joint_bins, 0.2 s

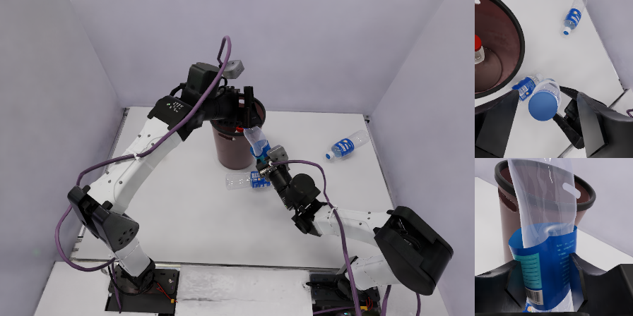R joints 45 83 32 59 16 -19, 342 -48 233, 87 47 12, 42 -86 29, 40. L joints -32 98 110 -42 14 -24, 367 7 360, 59 -66 -47, -48 -75 45, 72. Camera -125 29 874, 57 0 -82, 3 -100 1

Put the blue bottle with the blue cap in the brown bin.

128 128 128 128 129 128 65 128 129 129 128 128 128 91
